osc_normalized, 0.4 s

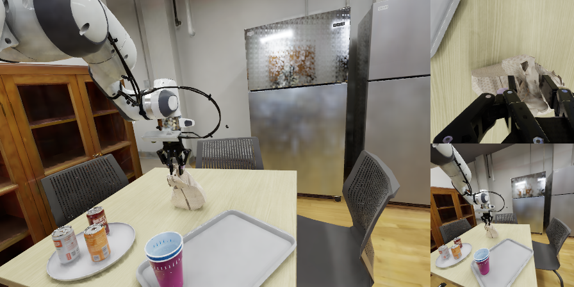R 692 71 186, -1 3 -100, -4 100 3, 34. Camera -20 -358 490, 91 33 -25, 31 -94 -11

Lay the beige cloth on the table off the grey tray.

[-0.094, -0.036, -0.455, 0.000, -0.004, -0.004, 1.00]
